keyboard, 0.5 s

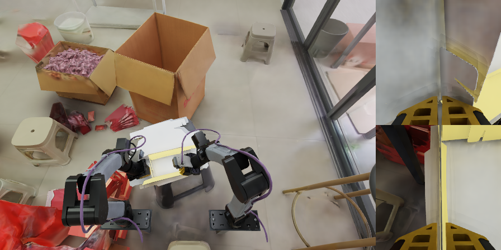R -38 894 316, -68 71 -19, -25 2 97, 3. L -199 905 308, 48 88 4, 84 -48 25, 0. Camera 1435, -1 84 54, 100 1 0

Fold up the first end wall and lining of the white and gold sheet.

R> x3 L> a43 r2 s35 i2 l6
